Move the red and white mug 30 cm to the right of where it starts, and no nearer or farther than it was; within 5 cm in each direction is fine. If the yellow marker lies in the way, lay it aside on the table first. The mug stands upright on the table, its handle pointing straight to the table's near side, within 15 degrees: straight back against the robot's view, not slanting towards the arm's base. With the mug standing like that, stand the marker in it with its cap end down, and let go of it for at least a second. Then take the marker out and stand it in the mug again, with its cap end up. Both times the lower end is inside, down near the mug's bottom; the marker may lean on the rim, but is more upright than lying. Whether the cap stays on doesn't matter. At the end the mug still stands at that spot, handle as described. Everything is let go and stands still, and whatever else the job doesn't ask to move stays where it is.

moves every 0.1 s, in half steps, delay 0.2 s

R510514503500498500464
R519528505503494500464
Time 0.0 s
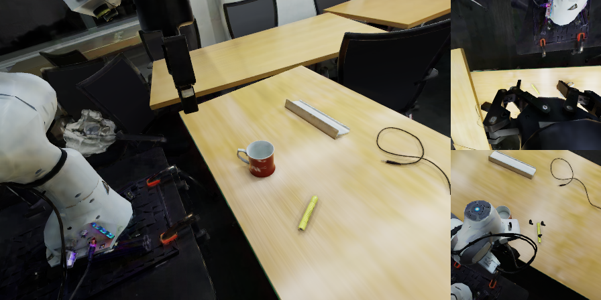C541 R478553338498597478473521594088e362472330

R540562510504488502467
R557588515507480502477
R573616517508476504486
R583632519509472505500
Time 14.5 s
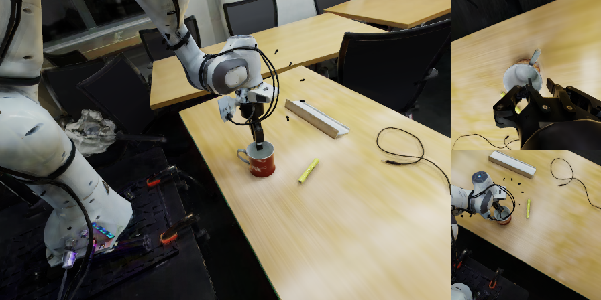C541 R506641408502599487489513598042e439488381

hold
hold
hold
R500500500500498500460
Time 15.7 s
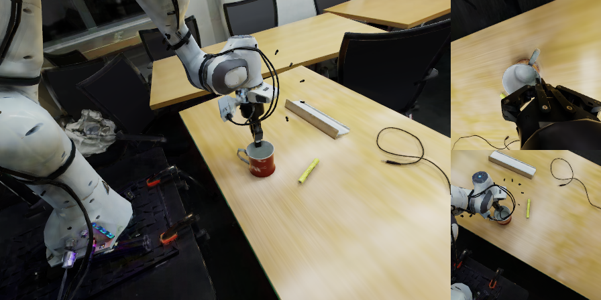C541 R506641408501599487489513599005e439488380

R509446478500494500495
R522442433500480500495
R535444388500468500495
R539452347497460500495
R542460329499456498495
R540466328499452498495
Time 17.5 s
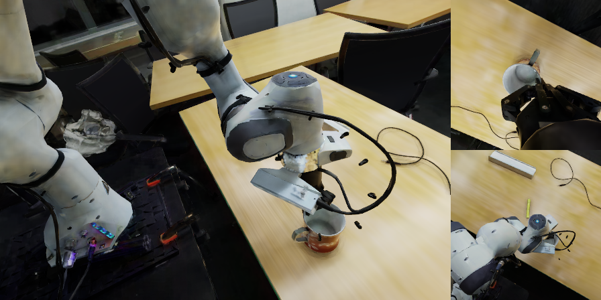C541 R530638335508599492428511569005e452485342

R513508507498494497495
R511502501
R507502500
R506502501
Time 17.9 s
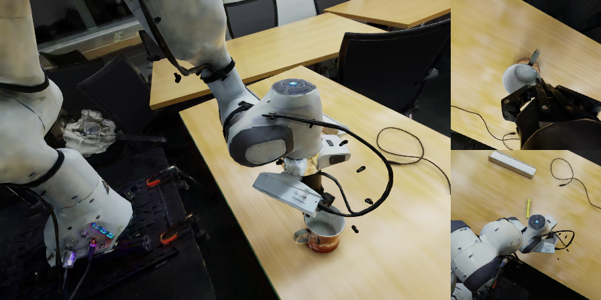C541 R530641337509599492427512568005e454487342

R506502501
R504502499
R503502498
hold
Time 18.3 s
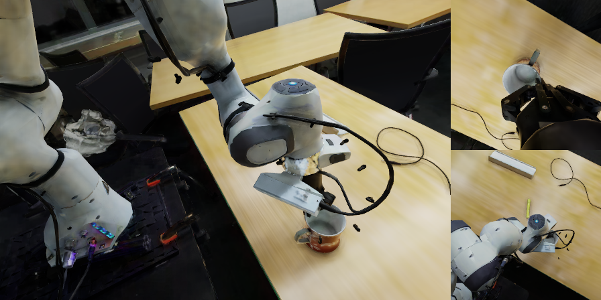C541 R531641337509599492426512566005e454487342

hold
hold
hold
hold
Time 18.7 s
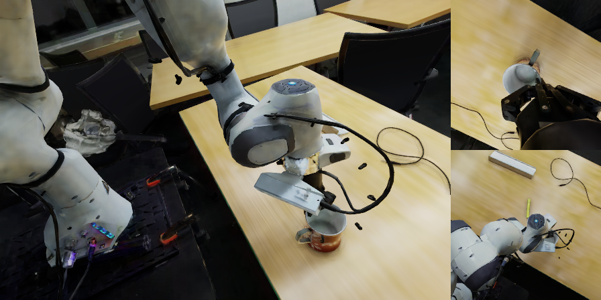C541 R531641337510599492426513566005e455487342

R499500498500500500525
R499500498500500500525
R499498498500500500523
R500496500500500500514
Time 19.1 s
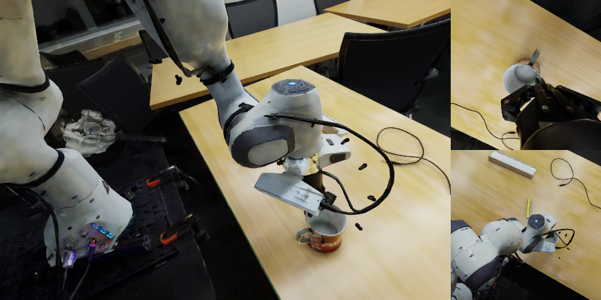C541 R531641337510599491426513566016e455488342

R498464507500500500505
R493432510
R498420557507500500512
R498414600513500500512
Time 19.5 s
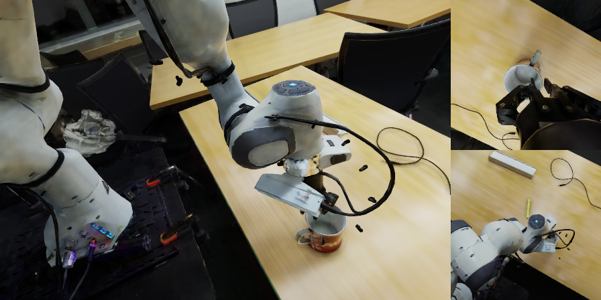C541 R532640337511599491426514566030e454487343

R501434646520500503510
R504456666525502503500
R509480670527502502500
R515498667527502502500
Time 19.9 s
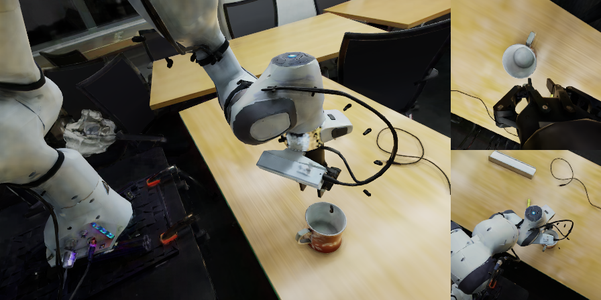C541 R535630354513599498426511566042e450483344

R515548635527502502500
R517594608524504502500
R513616563520504503500
R512622531516504501500
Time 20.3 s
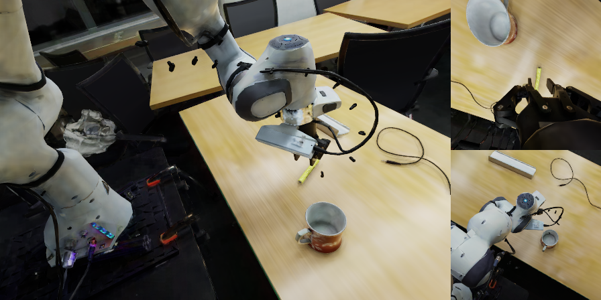C541 R537632376513599510425504567042e453487346

R511584514511502501500
R510544510508500501500
R510512510506500501500
R507494512
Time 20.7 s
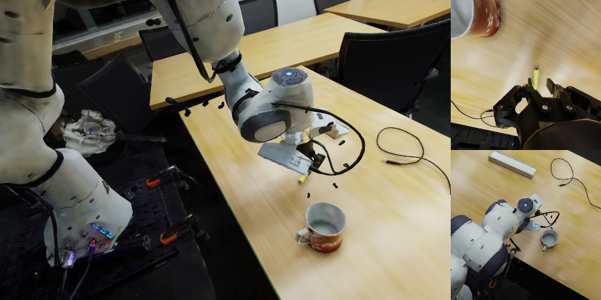C541 R537649378513598514427500568042e462496346

R503490513
R499492511
R496494508
R497494502
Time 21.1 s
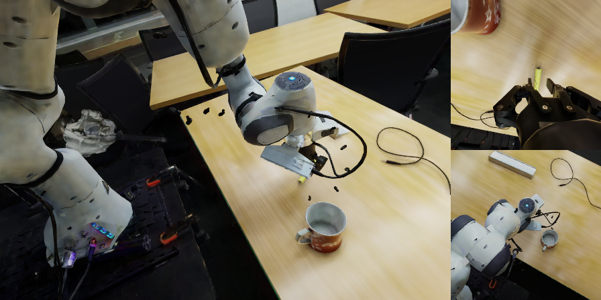C541 R539648380513598515427500568042e463498346

R496496498
R496496498
R496496498
R496496498
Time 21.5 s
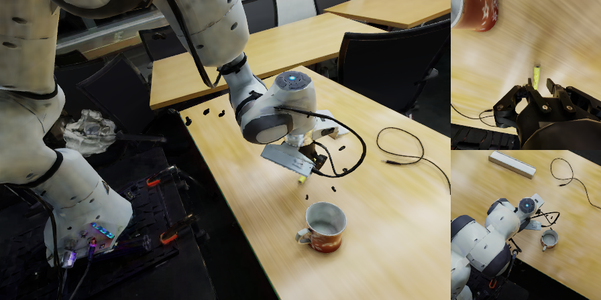C541 R539648380513598516427499568042e463498346

R494496499
R496496498
R496498498
hold
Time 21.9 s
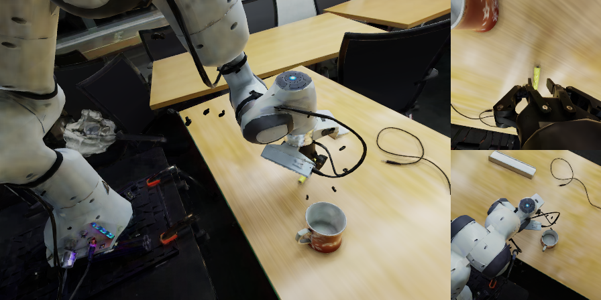C541 R539648380513598516427499568042e463498346

hold
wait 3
R495516496
R492530493
R494538492
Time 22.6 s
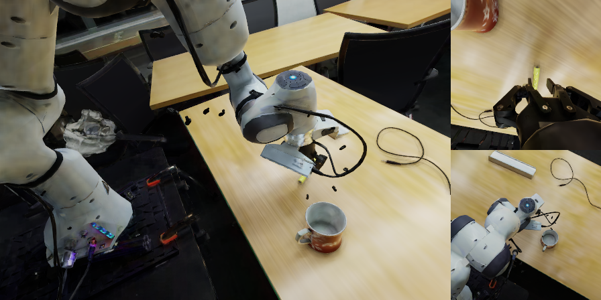C541 R538648380512598516427498568042e463498345

R498536494
R504538495
R506536495
R508536497
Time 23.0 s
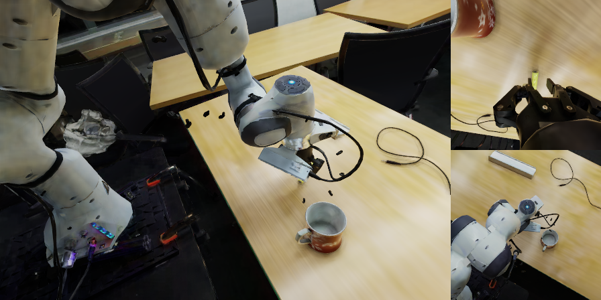C541 R536651379511598516427497568042e464499345

R509536495501498494500
R509536495501498494500
R511536494501498494500
R512532496
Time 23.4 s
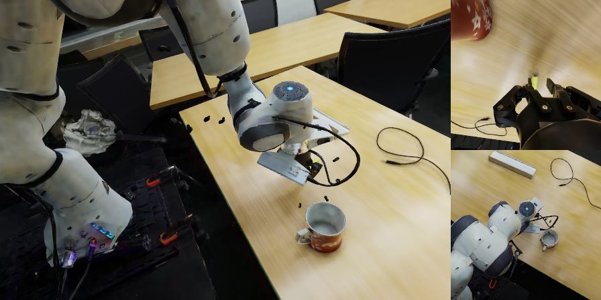C541 R535654379511598516427497568042e465501345

R514526499
R517522502
R518518504
R518516504
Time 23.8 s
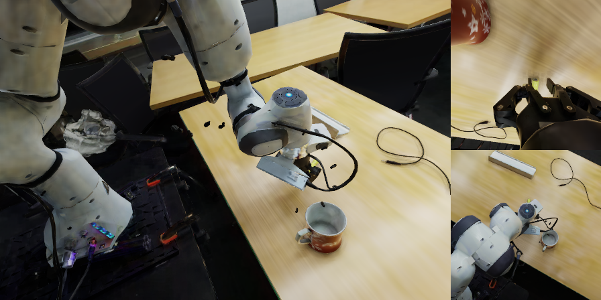C541 R534656378511598516427497568042e466502344

R518516504
R518516504
R515514503
R512512503
R508508501
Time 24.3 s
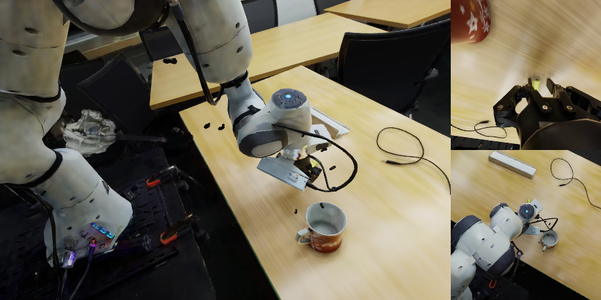C541 R535657378512598516427498568042e467503344

R506502501
hold
hold
R498496497
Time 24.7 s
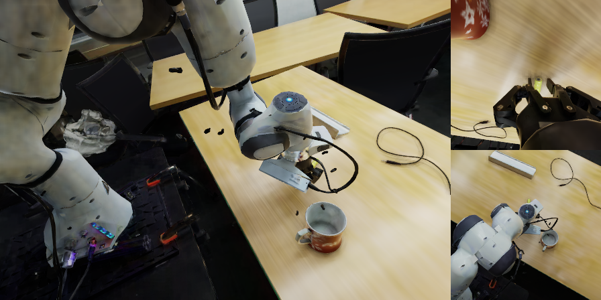C541 R537659378513598517426498567042e468505344

R496498498
R496498498
R496498498
R496498498
R496498498
R496498501
R496498501
R496498501
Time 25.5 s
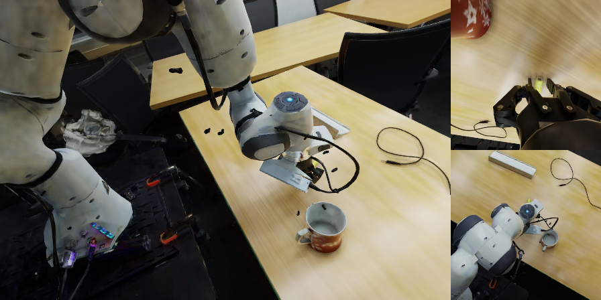C541 R537659378513598517426499567042e468505344

R496498501
R496498501
R496498501
R497498500
R497496500
R499496498
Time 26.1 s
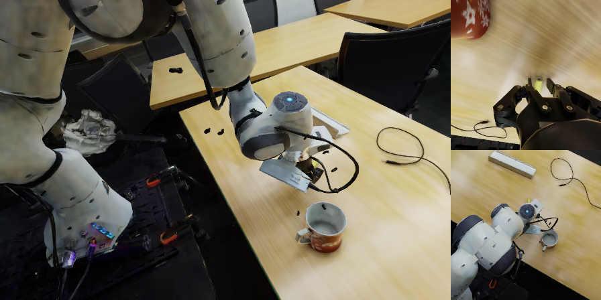C541 R537659378513598517426498567042e468505344

R499496498
R499496498500500500460
R499498498500500500460
R499500498500500500461
R499500498500500500471
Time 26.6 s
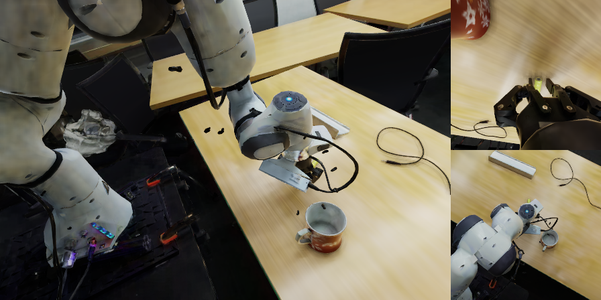C541 R536658378513598516426498567034e468505345

R500500500500500500480
R500500500500500500484
R500502500500500500484
R500502500500500500484
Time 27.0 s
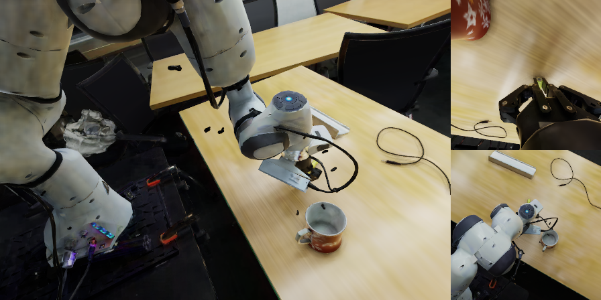C541 R536658378513598516426498567017e467504345

R500472500495500504490
R499444498489500509490
R500400493479498519490
R497364490469498526490
R500338487465498530490
R502330483462498532490
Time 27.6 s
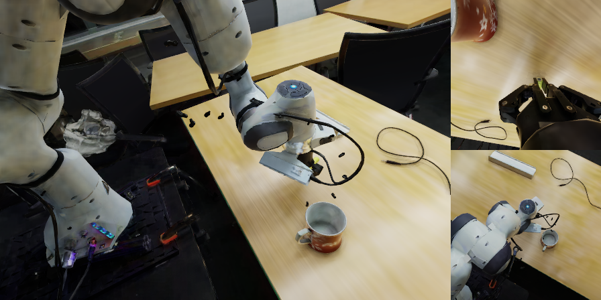C541 R535649376505600508426498567016e462497349

R502334476460498533490
R503344468458498534490
R505364444455498537490
R506382425450498541490
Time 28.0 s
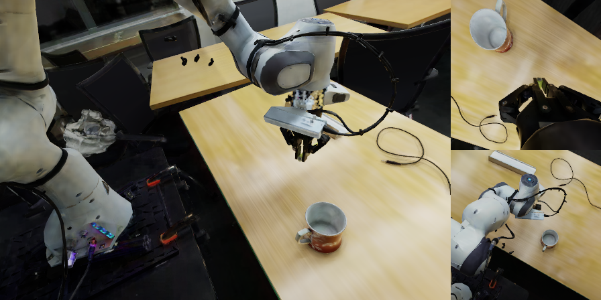C541 R534622373488598487425499566016e451486354

R506418397452498542490
R510450379452498542490
R513492366458496540490
R515520362462496539490
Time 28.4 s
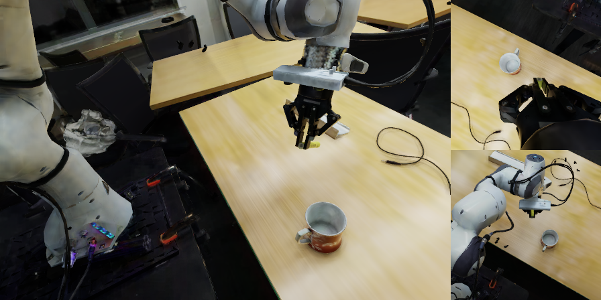C541 R531603357469587463426502567016e450486356

R515536365466494538490
R515540368468494537490
R517536394474494532490
R518532418482494526490
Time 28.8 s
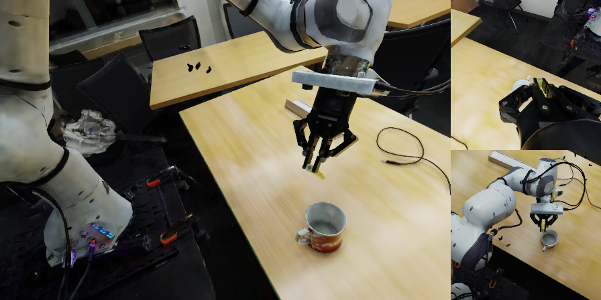C541 R530602337456573447426503567016e456492357

R520526457492494519490
R519522485500496513490
R517518502503496510490
R516516508506496508490
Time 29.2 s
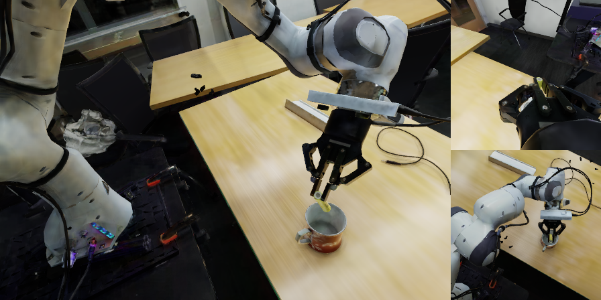C541 R530605322449560439425504566016e462499357

R515516509506496508490
R513518507506496508490
R512520509505496506490
R508518507505498504490
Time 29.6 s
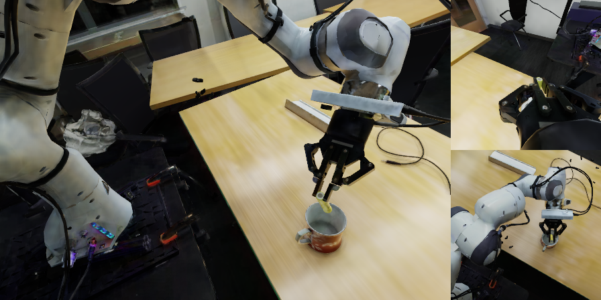C541 R531605322449560438424502565016e463501357

R505512506
R501504504
hold
R497496502
